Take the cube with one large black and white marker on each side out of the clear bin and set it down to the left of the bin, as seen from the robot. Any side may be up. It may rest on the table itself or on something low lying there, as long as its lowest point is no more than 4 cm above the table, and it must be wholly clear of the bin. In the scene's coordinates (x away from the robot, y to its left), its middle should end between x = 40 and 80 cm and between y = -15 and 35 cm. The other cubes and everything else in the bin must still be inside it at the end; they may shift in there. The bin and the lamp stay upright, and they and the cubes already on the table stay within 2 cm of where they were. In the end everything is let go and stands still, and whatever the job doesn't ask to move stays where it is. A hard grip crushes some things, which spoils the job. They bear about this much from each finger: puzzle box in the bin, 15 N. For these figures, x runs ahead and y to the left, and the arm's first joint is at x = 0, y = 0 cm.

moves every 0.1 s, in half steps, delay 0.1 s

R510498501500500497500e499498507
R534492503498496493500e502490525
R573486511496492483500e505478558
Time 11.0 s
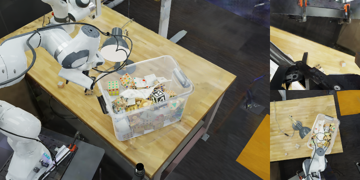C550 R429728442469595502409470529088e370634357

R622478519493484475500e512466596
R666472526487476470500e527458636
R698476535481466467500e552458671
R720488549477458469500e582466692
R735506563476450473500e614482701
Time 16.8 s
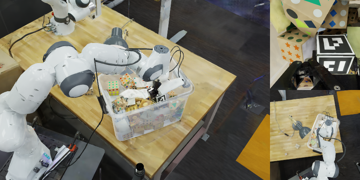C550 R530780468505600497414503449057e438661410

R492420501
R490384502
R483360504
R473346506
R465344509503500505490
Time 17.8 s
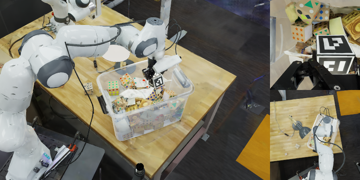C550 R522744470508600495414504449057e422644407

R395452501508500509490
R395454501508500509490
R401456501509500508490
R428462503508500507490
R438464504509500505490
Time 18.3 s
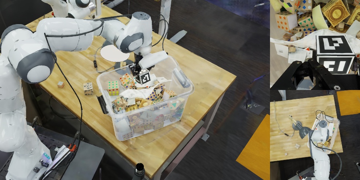C550 R505738470505600496414502449057e410636404

R447468506509502505490
R450472509510502506490
R454472510509500505490
R463472512509500505490
R467472513510500504490
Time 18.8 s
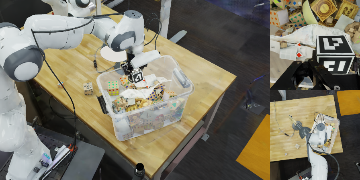C550 R497735469504600496414501449057e403633402

R471472515510500504490
R473474513510500504490
R474474514510500504490
R474472514510498504490
R478474516510498504490
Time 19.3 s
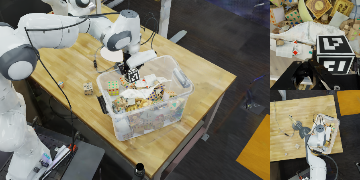C550 R493734468503600497413501450057e399632401

R483474517510498504490
R488476516510498504490
R491478516510498504490
R494478516510498504490
R494478516509498505490
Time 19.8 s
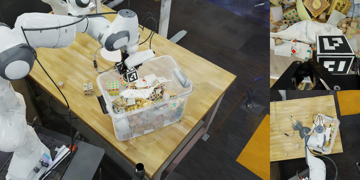C550 R491734469503600498413501451057e397631401

R497480513506496502490
R498484509
R499490507
R499496504
hold
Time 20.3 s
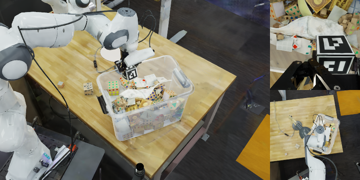C550 R490731470503600501414503450057e396631401

hold
hold
hold
hold
R503502503
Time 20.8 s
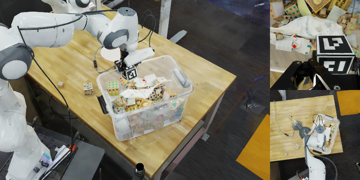C550 R490731470502600501414502449057e396631401

R503504503
R503504503
R503504503
R476496503503500503490
R446488503
R421480502505500504490
R400472495
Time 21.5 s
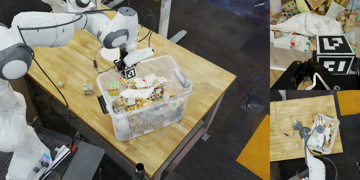C550 R487731472499600503414501449057e395630400

R390466486504500498490
R384466481
R382468476503500497490
R384472475503502497490
R385478476503502497490
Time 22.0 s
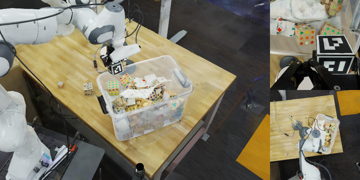C550 R470725474496600506414499449057e382628398

R388484479504502495490
R390488480505502497490
R391496484505502497490
R393502486507502498490
R394506487507504498490
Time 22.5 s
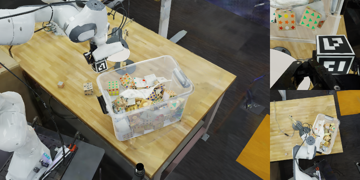C550 R451722476493599509414499448057e367628394

R400520495508504499490
R406534500508504499490
R415542506508506499490
R431556514510506498490
R443566519510508498490
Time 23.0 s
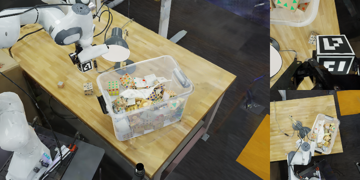C550 R433726480488598514416497446057e358629389

R452574524510508498490
R458578530510510498490
R463582536508508499490
R464584541507508501490
R469586545507508501490
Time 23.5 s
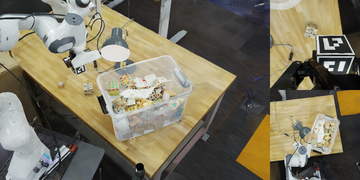C550 R424737486487597520415499447057e358629390

R471586549504508501490
R471586549504508501490
R471586552503508500490
R471584552503508500490
R471582554503506500490
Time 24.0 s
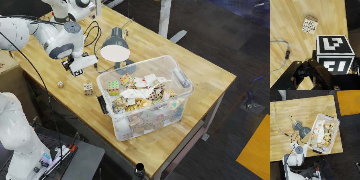C550 R417753496486596523415500447057e370628398

R474580557503506500490
R476580561
R477580562
R477582562
R474582565501502498490
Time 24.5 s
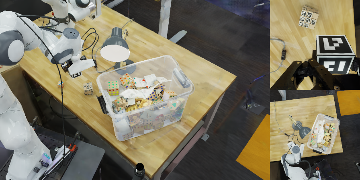C550 R412765505485596524414499449057e383630407

R474582565
R474582565503502500490
R476582564
R476582564
R474584563503500497490
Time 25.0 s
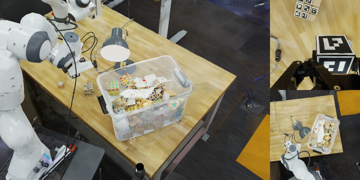C550 R406779516483595525414498449057e399637420

R474584563
R474584560505500497490
R479588548
R484592539
R492588525
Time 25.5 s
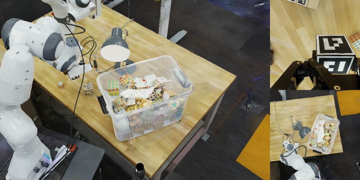C550 R401795527482595526414498449057e406650435

R494582516
R496564510
R496548507
R498530506502500494490
R496520505502498494490
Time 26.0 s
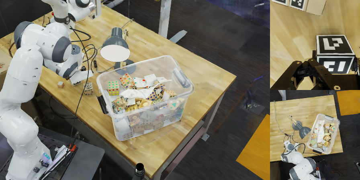C550 R401809529482595526413497450057e409660444

R495512503502498494490
R495510503502498494490
R494510500502498494490
R494510500502498494490
R493510499502498494530
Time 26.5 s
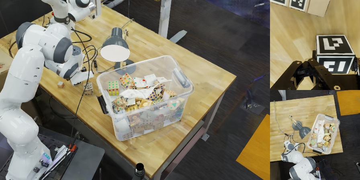C550 R401811529482595526413497451057e410662445

R493510499502498494530
R494498498502498494530
R495486496502498494522
R499448492502498494510
R500414484502498494500
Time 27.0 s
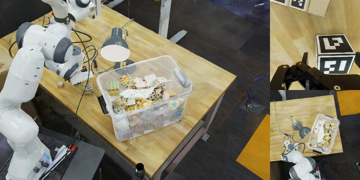C550 R401811530482595526413497451087e410661444

R503376476502498494500
R503352460
R500382449497498495500
R498424445495500493500
R492464448494500495500
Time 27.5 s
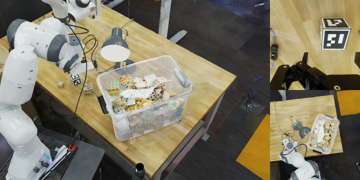C550 R403794533482594529414499449087e408652437

R484490457
R485500466
R487498470
R491494476
R496490483
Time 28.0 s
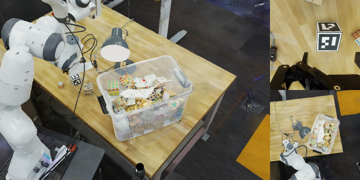C550 R403791528482595526414498449087e406648433

R499488492
R503490497
R504496501
R503502503
R502504504
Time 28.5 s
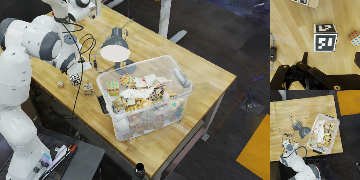C550 R402789526484595526414499450087e404646431

R502506504
R502506504
R502506504
R502506504
R502506504
R502506504
R502506504
R500506503
R499504504
R500504506
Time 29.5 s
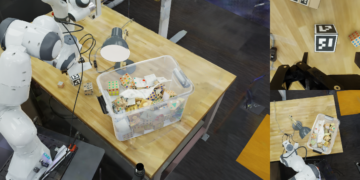C550 R402790526484595526414500450087e404646432

R500502506
R500500506
R500498506
R502498504
hold
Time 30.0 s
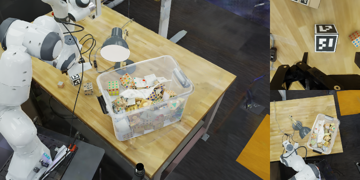C550 R402790526484595527414500450087e405646432

hold
hold
hold
hold
hold
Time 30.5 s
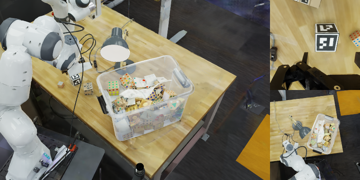C550 R402790526484595527414500450087e405647432

hold
hold
hold
hold
hold
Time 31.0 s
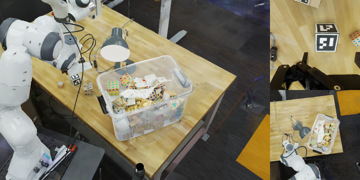C550 R402790526484595527414500450087e405647432

hold
hold
hold
hold
hold
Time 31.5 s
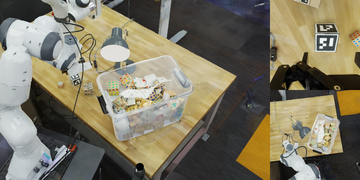C550 R402790526484595527414500450087e405647432

done
